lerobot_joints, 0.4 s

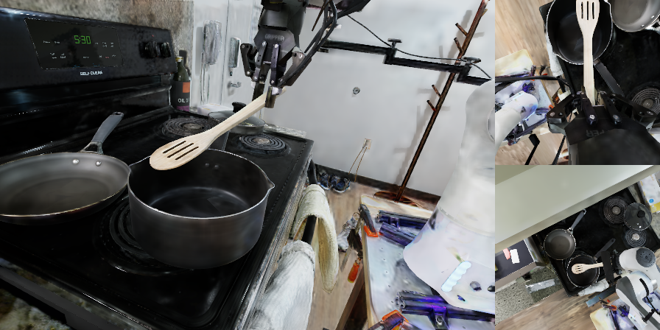R joints 3 -26 3 -142 9 119 110, 418 64 200, 4 11 -99, 95 -31 0, 25. Camera 295 531 295, 25 -86 -43, -93 -34 12
{"j1.pos": 2.6, "j2.pos": -26.0, "j3.pos": 2.5, "j4.pos": -141.8, "j5.pos": 9.0, "j6.pos": 119.4, "j7.pos": 110.3, "grip.pos": 28}

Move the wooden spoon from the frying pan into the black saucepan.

{"j1.pos": 2.4, "j2.pos": -28.6, "j3.pos": 2.5, "j4.pos": -144.1, "j5.pos": 8.8, "j6.pos": 118.9, "j7.pos": 110.1, "grip.pos": 0}
